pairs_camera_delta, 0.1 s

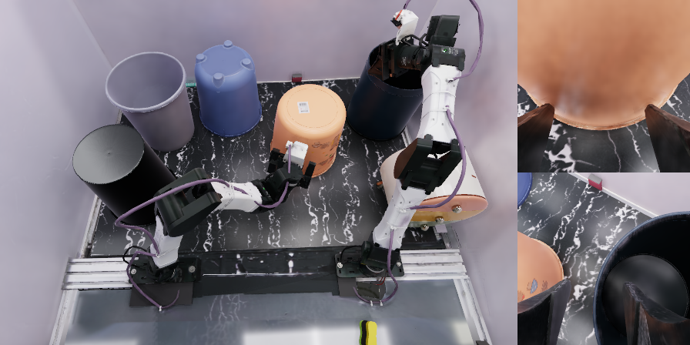R 362 -322 885, -45 -40 79, 85 -47 25, 50. L 117 -26 977, 38 -62 69, 92 35 -19, 87. Camera 937, -1 -47 -88

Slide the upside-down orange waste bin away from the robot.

R: position x=-2 y=+1 z=+0 rotation rx=-0.3 ry=-0.5 rz=-0.1 grip=-1 | L: position x=-3 y=-60 z=+20 rotation rx=+2.0 ry=-5.2 rz=-9.8 grip=-1
